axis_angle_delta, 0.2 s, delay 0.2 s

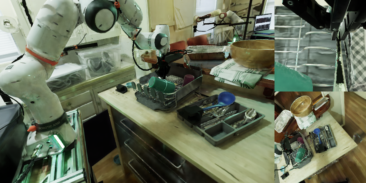R 672 174 100, 0 0 -100, 95 30 0, 8. Camera 183 -641 496, 30 85 -44, 92 -38 -11

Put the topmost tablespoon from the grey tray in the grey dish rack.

position: 0.2 0.2 -0.3; rotation: -0.50 -0.40 -0.77 0.6; gripper: 0.0
